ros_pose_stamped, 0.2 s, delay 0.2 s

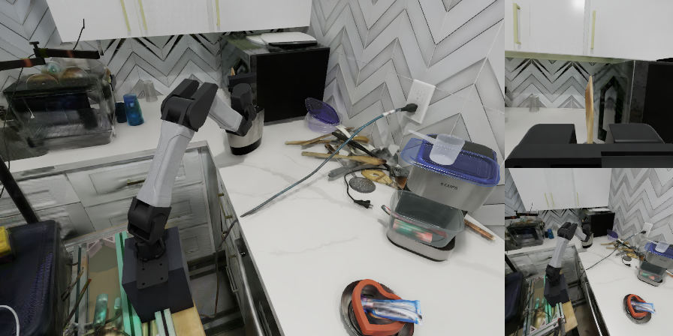R 370 491 199, 5 97 23, 100 -6 5, 6. Camera 113 -496 563, 25 78 -57, 95 -32 -1
pose: {position: {x: 0.3700, y: 0.4908, z: 0.1988}, orientation: {x: -0.438, y: -0.440, z: -0.582, w: 0.525}}
gripper: {position: 0.0060}

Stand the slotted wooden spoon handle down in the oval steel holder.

pose: {position: {x: 0.3700, y: 0.4883, z: 0.1971}, orientation: {x: -0.431, y: -0.444, z: -0.584, w: 0.525}}
gripper: {position: 0.0000}
